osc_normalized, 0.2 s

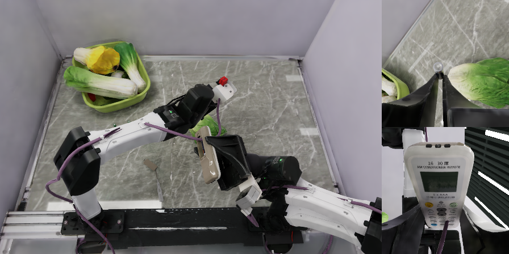R 87 -42 396, -15 86 49, 9 -48 87, 49. L 354 -60 235, 80 -43 -41, -59 -66 -47, 9. Camera -186 11 961, 51 -3 -86, -2 -100 3

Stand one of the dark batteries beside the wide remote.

[0.000, 0.000, 0.000, 0.000, 0.000, 0.000, 0.86, -0.134, -0.206, -0.225, -0.104, 0.072, -0.076, 0.95]
